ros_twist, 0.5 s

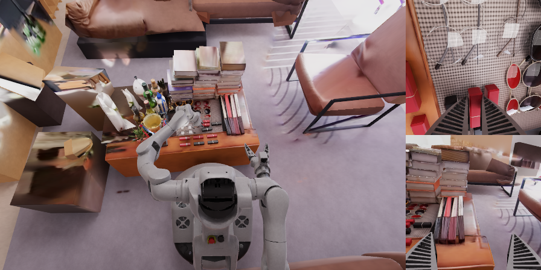R 342 -277 203, 93 -4 -36, -3 -100 4, 119. L 595 52 30, 24 -32 -92, 97 6 23, 19. Camera -192 44 1383, 46 0 -89, -2 -100 -1

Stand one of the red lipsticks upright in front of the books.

right_twist: {linear: {x: 0.000, y: 0.000, z: 0.000}, angular: {x: 0.00, y: 0.00, z: 0.00}}
right_gripper: {position: 0.118}
left_twist: {linear: {x: 0.049, y: -0.027, z: 0.185}, angular: {x: 0.55, y: -0.77, z: -0.61}}
left_gripper: {position: 0.012}
